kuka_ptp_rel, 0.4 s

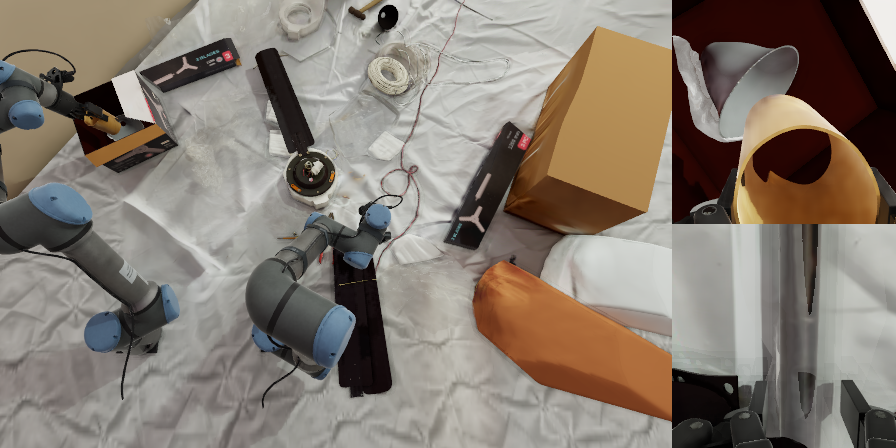R joints -118 -100 -129 -41 90 -33, 316 -571 25, 0 0 -100, 6 -100 0, 44. L joints -61 -122 -67 -80 72 31, 733 405 215, 16 -26 -95, -9 -96 25, 67. Camera -15 -449 1318, 30 0 -95, -1 -100 0

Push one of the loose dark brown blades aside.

R: PTP_REL {A1 -1.76, A2 1.71, A3 -2.22, A4 0.49, A5 -0.01, A6 -1.76}
R: GRIP(43.6)
L: PTP_REL {A1 -0.09, A2 -0.16, A3 -0.53, A4 0.72, A5 0.00, A6 -0.09}
L: GRIP(27.5)
